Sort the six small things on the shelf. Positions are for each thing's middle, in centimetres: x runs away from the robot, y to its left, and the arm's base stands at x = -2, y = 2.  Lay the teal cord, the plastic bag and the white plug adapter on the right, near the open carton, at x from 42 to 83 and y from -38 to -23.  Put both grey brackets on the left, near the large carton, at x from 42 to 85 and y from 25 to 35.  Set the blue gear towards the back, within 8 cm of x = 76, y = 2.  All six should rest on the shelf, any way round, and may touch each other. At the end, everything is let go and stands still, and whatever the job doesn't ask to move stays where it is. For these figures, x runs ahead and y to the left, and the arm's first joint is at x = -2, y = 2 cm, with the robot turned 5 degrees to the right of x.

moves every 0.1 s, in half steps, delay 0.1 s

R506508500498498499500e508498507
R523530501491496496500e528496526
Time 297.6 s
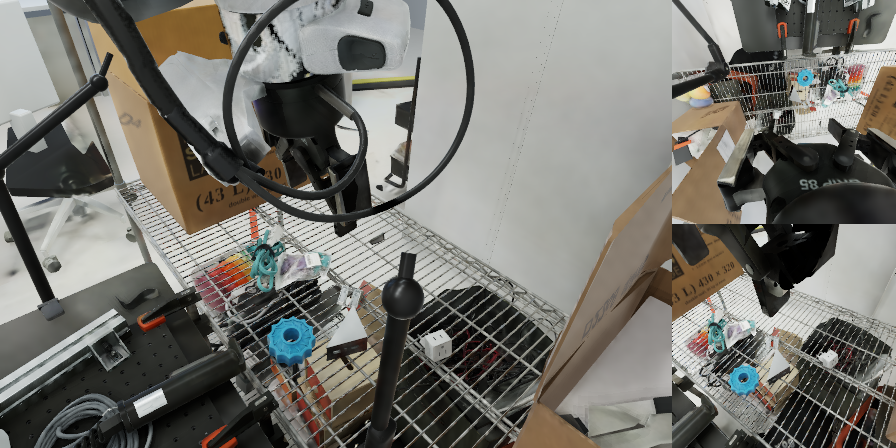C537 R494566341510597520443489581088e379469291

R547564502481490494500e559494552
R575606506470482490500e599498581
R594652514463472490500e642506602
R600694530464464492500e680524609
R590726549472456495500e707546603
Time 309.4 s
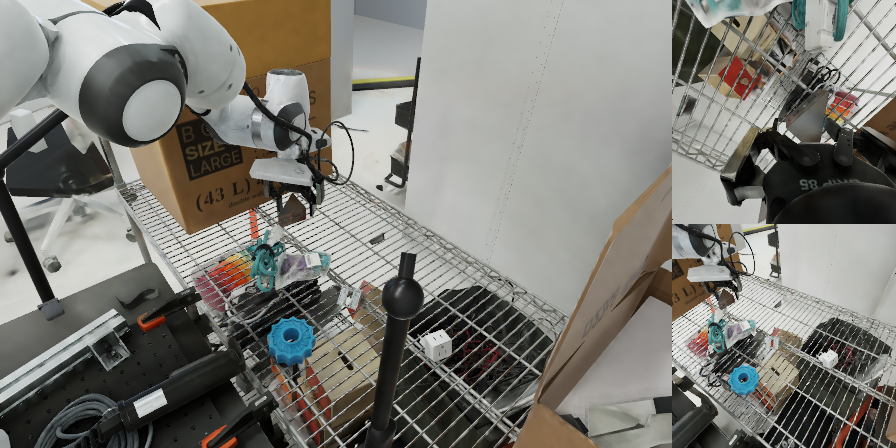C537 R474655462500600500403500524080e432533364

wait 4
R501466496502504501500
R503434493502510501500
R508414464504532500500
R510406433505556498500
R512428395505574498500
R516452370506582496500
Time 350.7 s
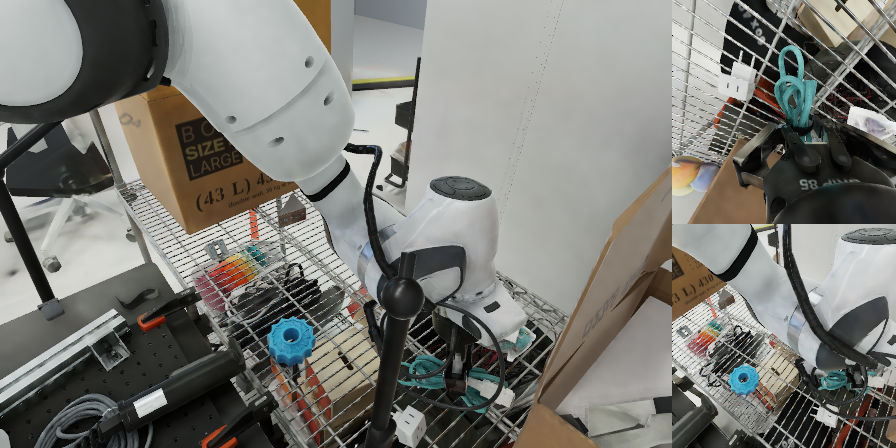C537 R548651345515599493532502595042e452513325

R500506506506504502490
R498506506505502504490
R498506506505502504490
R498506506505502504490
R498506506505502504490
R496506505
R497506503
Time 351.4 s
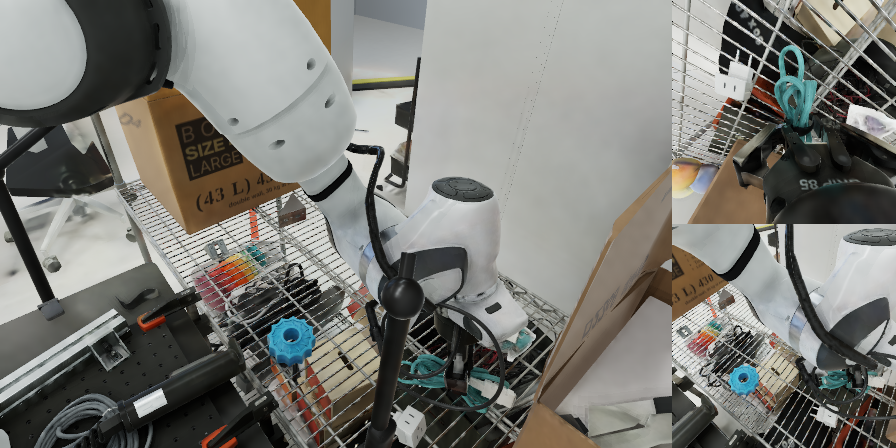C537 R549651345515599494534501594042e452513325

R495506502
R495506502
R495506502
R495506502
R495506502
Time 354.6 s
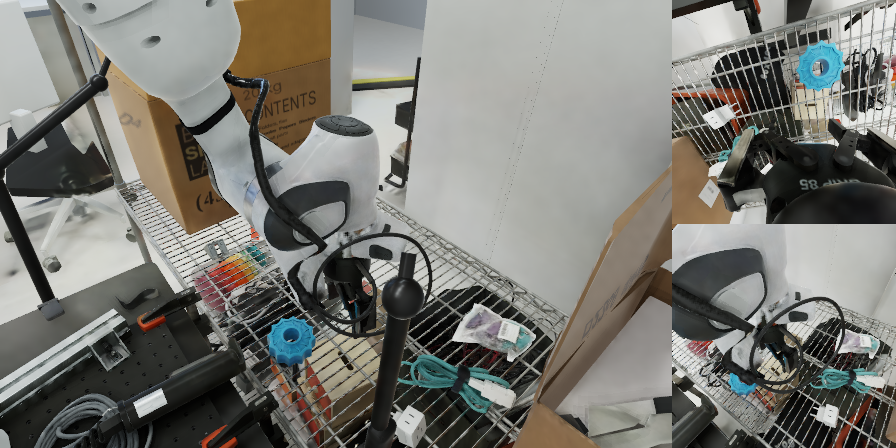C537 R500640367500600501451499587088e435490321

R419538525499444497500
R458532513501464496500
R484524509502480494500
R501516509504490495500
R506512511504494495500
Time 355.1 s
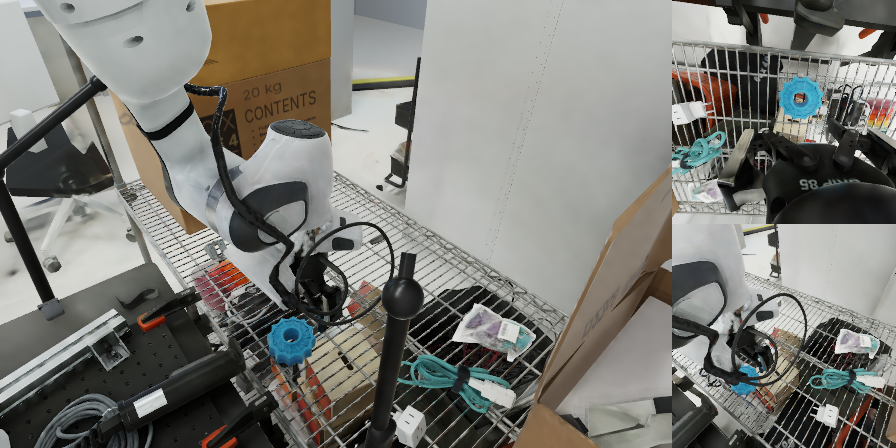C537 R486643370498600499430499571088e433488322

R509510510504496495500
R509510510504498495500
R505510509
R505510504
R504506501
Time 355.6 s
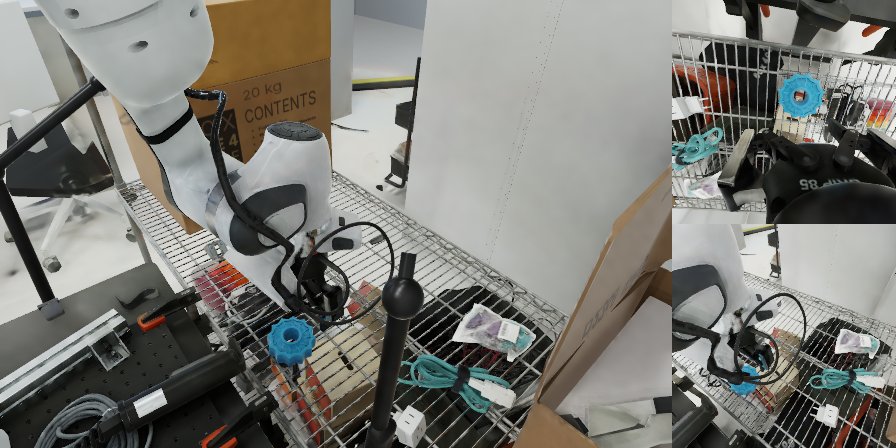C537 R486644371499600500428499569088e434489322

hold
hold
hold
hold
hold
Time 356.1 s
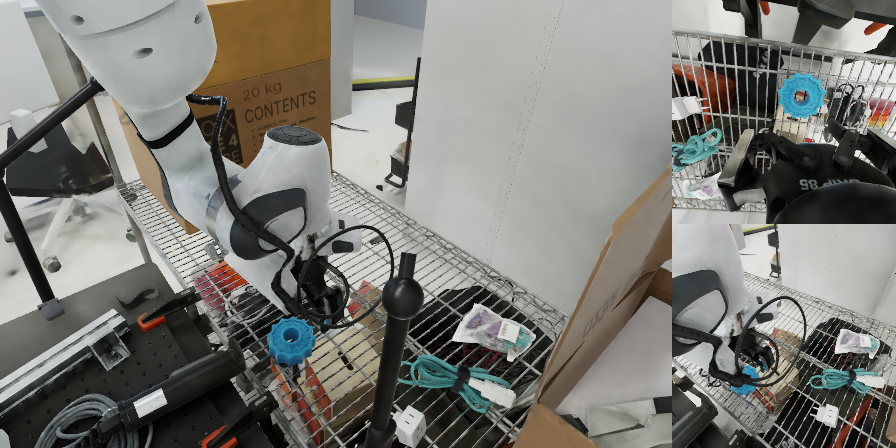C537 R486645371500600501428499569088e434490322

hold
hold
hold
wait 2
R494518498498502499500
R493538497498506499500
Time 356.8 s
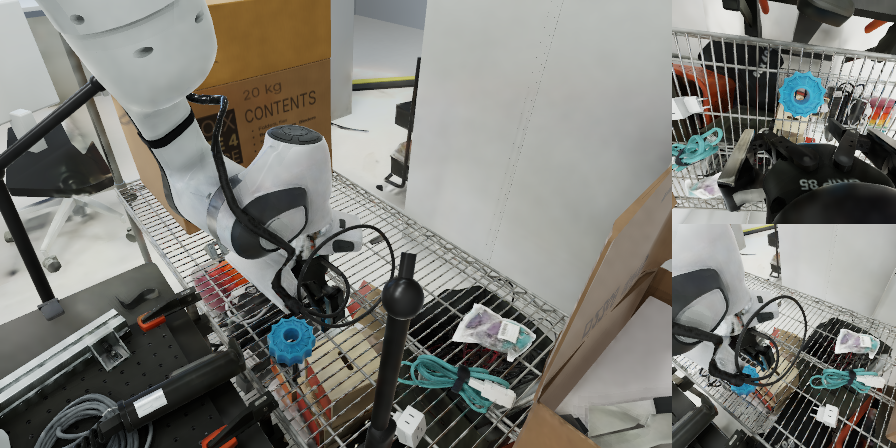C537 R487645371500600501429500570088e435490322

R488552493
R486562492
R481552484
R475540477
R472524474
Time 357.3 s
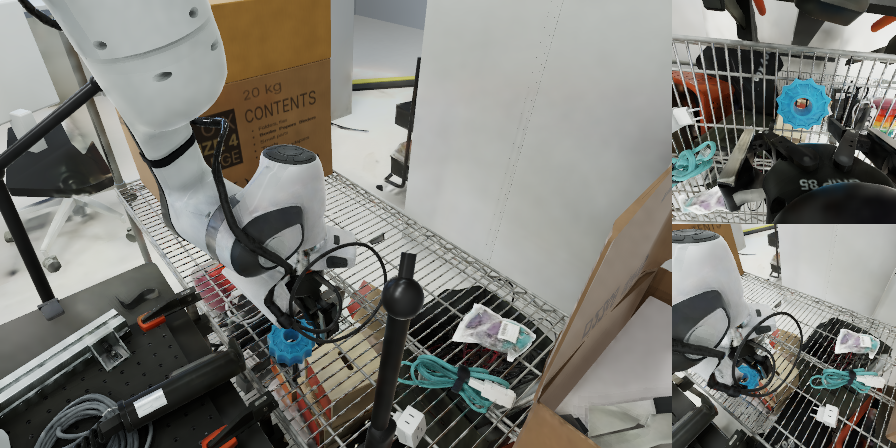C537 R484652369500600499430500572088e437493325

R468512472
R470504473
R469500475
R478496480
R484494487
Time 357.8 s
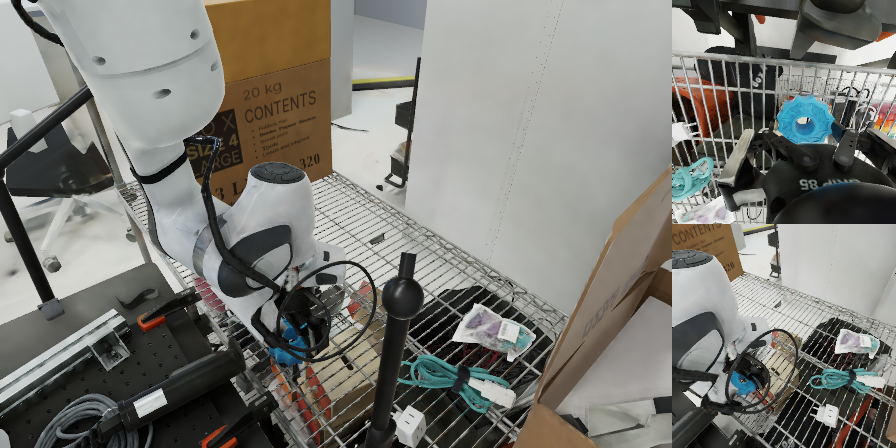C537 R480656365500600500430500572088e438494325

R490490492
R491490494
R491488494
R492488493
R494490493501500498460
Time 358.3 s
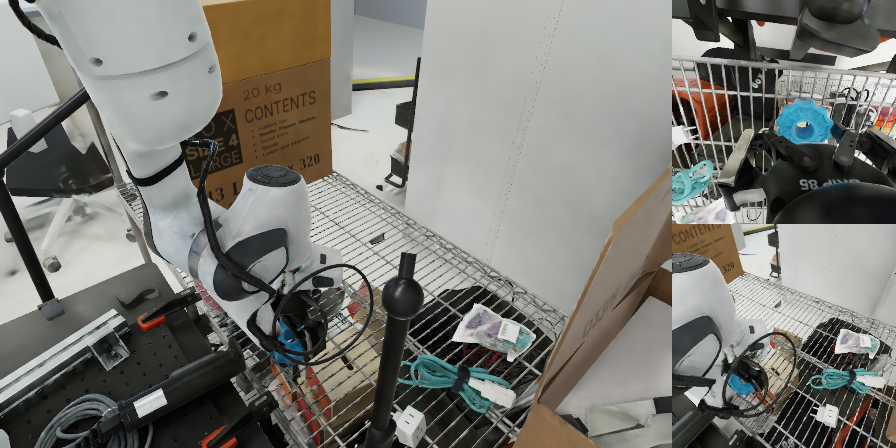C537 R479656364500600500430500572088e438494326

R495492496500500500460
R497496497500500500460
R498498499500500500460
R500500500500500500460
R502502501500500500460
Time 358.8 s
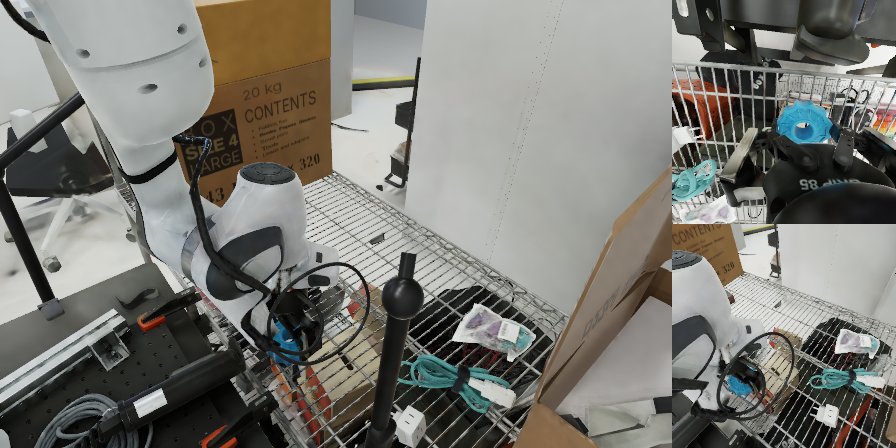C537 R478654363500600500430500572082e436492325

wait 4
R505472504
R506440507
R528412537
R544392561
R572410594
R594440620
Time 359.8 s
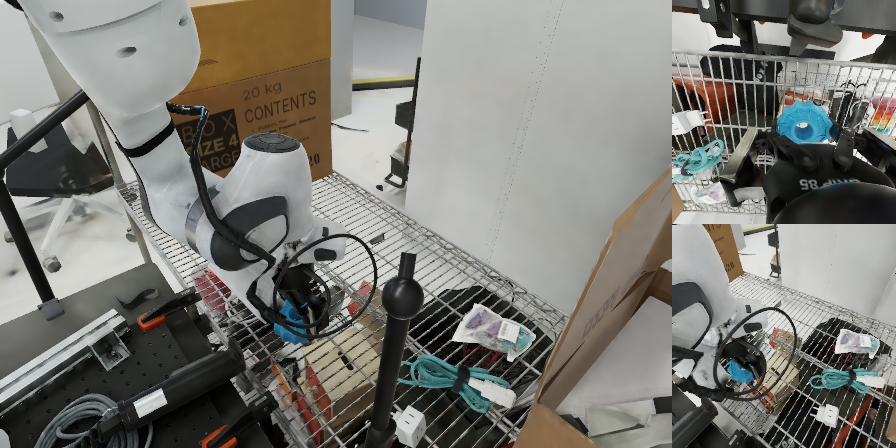C537 R483644370502600501431501573082e433489324

R605476635500496506490
R611504646499496508490
R612524651501498509490
R611532653501498509490
R605538646501500509490
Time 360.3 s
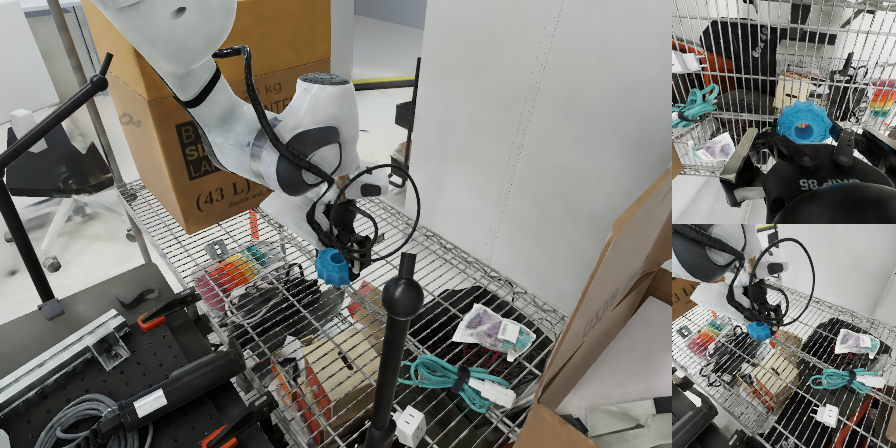C537 R501634393504600500430503572082e435494329

R602538638501500509490
R590550620501500509490
R582562606501502509490
R563578579501502509490
R550588559501500509490
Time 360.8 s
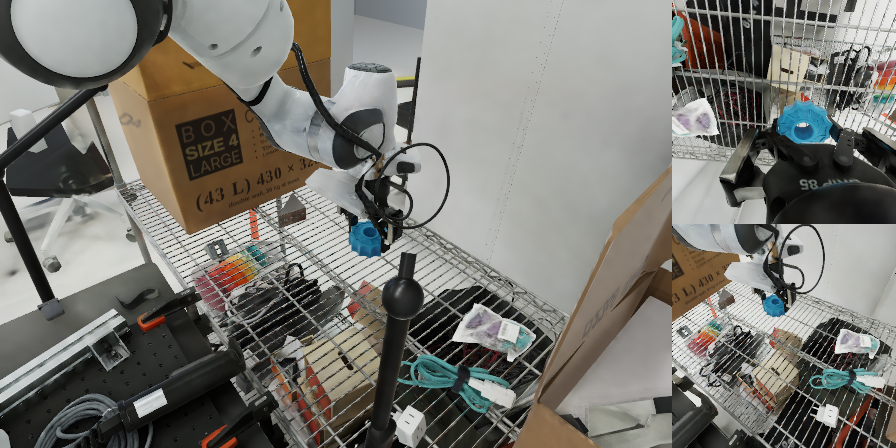C537 R517638414503600500430502571082e444511339

R533588537501500507490
R523580522500500506490
R515562510500498506490
R512546507
R509534504
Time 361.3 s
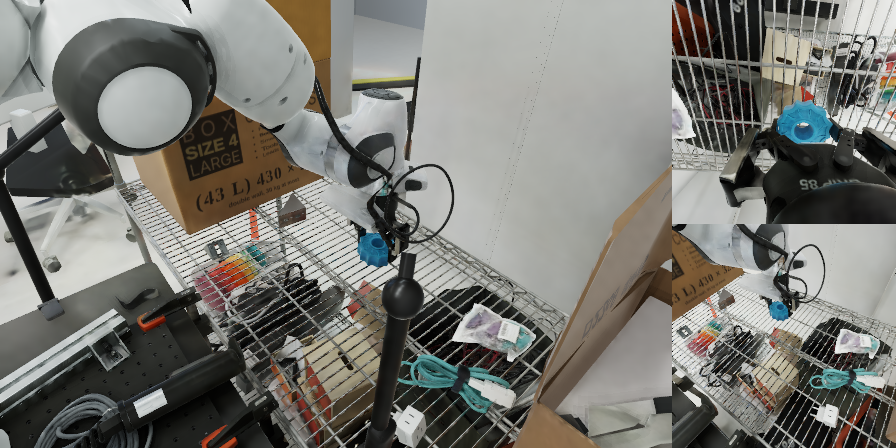C537 R521651420502600500431501572082e448525345

R507530503
R504524500
R503520499
R503516497
R503514497
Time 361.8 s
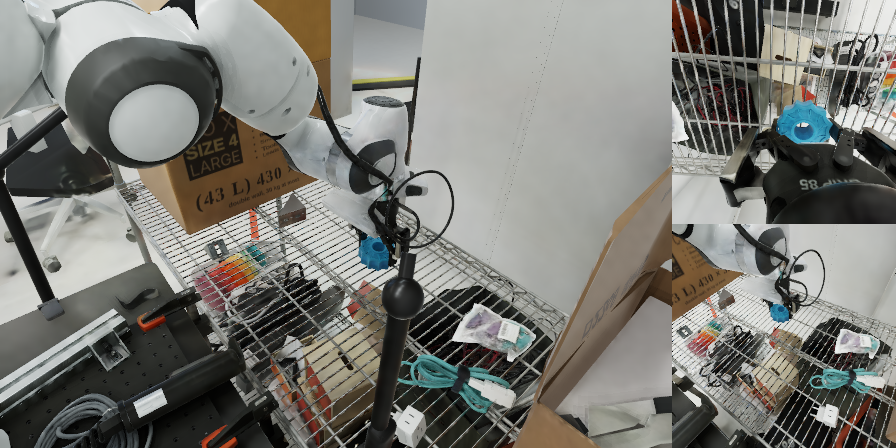C537 R521653420502600500431501572082e449528345

R503512497
R501512498
R500510500
R500504500
R498504499
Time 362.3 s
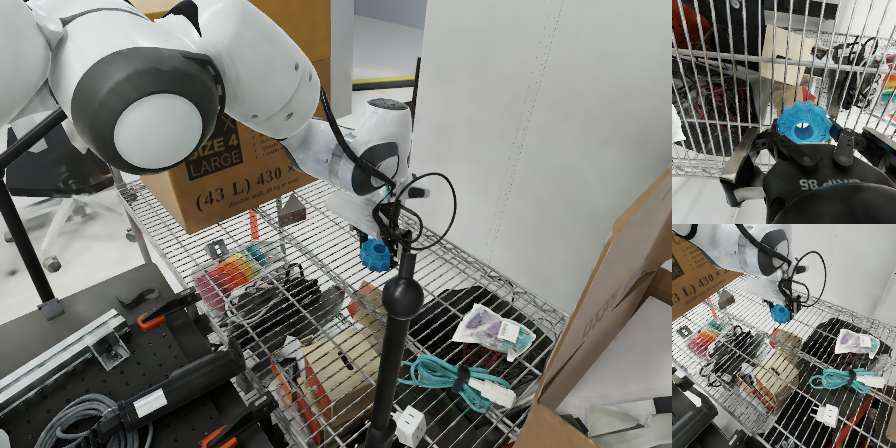C537 R522655420501600500430500571082e449530345

R498504499
R496504499
R496504499
R496504499500502500514
R496504499500502500506
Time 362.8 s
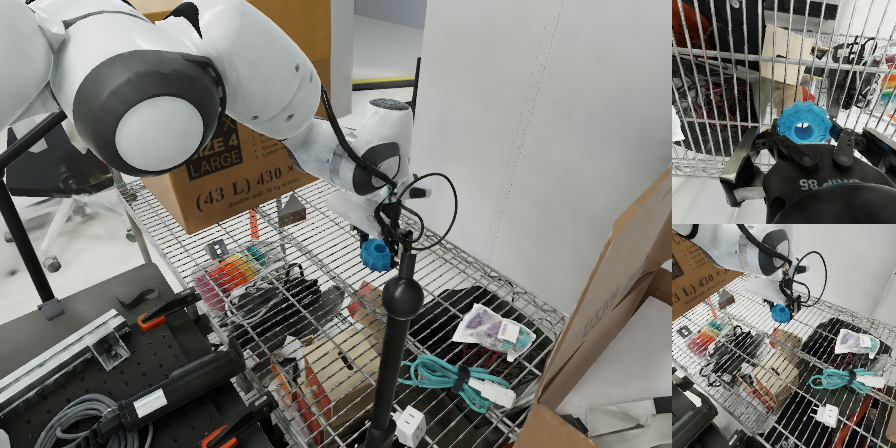C537 R522655420500600500430500571082e449531346

R496504499500502500506
hold
R501496503
R503490503
R503490503
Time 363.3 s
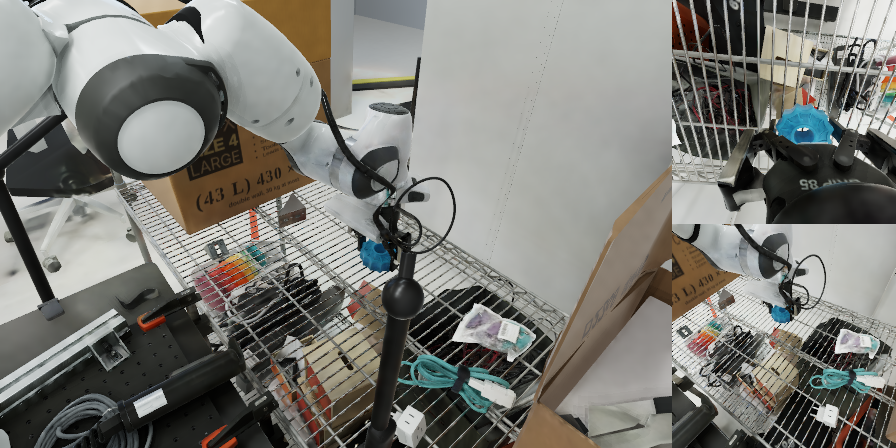C537 R521656420499600500430500571088e449531346

R503490503
R501492503
R499492502
R500494500
R498472499
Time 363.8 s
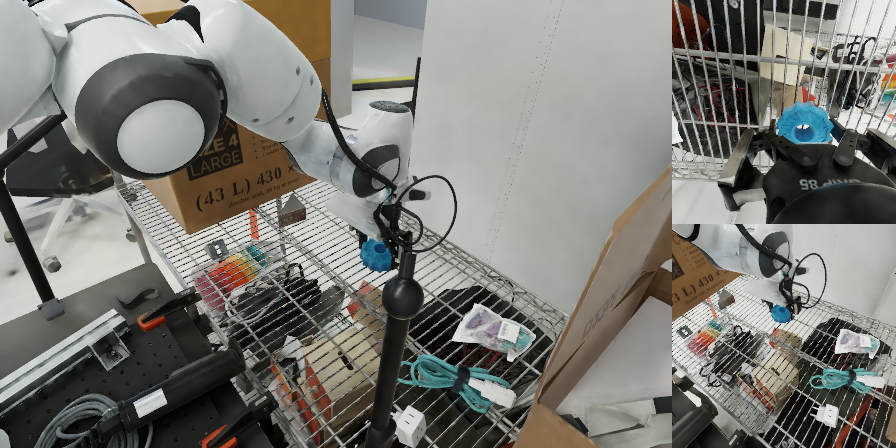C537 R522655420500600500430500572088e449531346

R496450499
R491416494
R484392487
R466390471
R454396458496500505500
